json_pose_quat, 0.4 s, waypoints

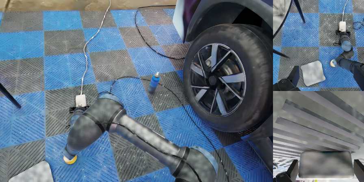R 774 30 15, 77 -10 -63, 13 99 0, 88. L 374 288 753, 45 -2 -89, 0 -100 3, 88. Camera 68 -6 1110, 54 -30 -78, -31 -94 15
{"right": {"position": [0.774, 0.030, 0.015], "rotation": [0.428, 0.058, 0.902, -0.029], "gripper": 0.088}, "left": {"position": [0.374, 0.288, 0.753], "rotation": [0.012, 0.972, 0.004, 0.234], "gripper": 0.088}}

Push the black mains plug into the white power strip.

{"right": {"position": [0.772, 0.031, 0.104], "rotation": [0.371, 0.057, 0.927, -0.024]}}
